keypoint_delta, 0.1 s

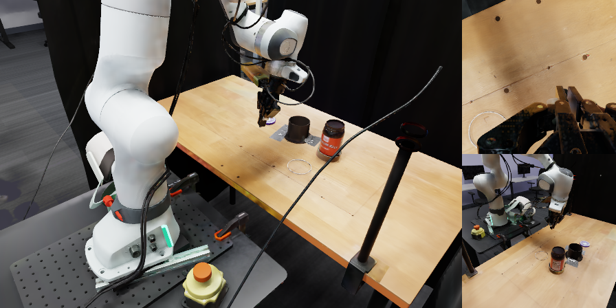R 103 549 952, -24 97 -9, -31 1 95, 10. Camera 674, 0 58 81, 100 0 0

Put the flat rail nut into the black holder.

R537494518521506515530506497
